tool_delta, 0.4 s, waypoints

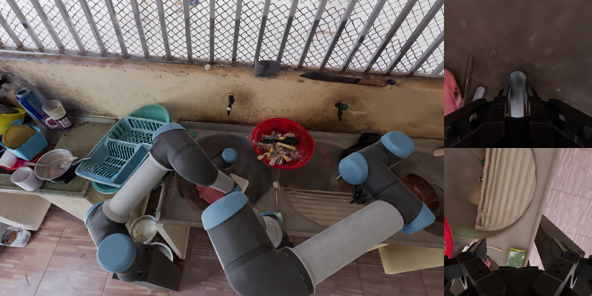R 474 779 348, -3 100 -2, 15 -2 -99, 85. L 35 1270 674, -10 98 16, 66 -6 75, 20. Camera 1072, 2 83 56, 100 -2 0

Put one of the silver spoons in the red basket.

R500500500 L511522490490505491480
